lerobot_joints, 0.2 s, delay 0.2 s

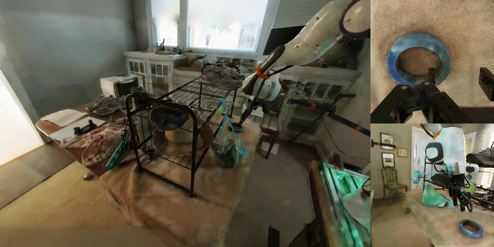R joints -18 31 -18 -119 42 158 -64, 502 -370 110, 24 -3 -97, 12 99 0, 55. Camera 403 548 591, 43 -74 -52, -85 -52 2
{"j1.pos": -18.3, "j2.pos": 31.4, "j3.pos": -17.5, "j4.pos": -119.2, "j5.pos": 42.1, "j6.pos": 158.1, "j7.pos": -63.7, "grip.pos": 62}

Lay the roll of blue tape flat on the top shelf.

{"j1.pos": -19.0, "j2.pos": 31.9, "j3.pos": -16.9, "j4.pos": -118.6, "j5.pos": 42.7, "j6.pos": 158.5, "j7.pos": -64.4, "grip.pos": 62}
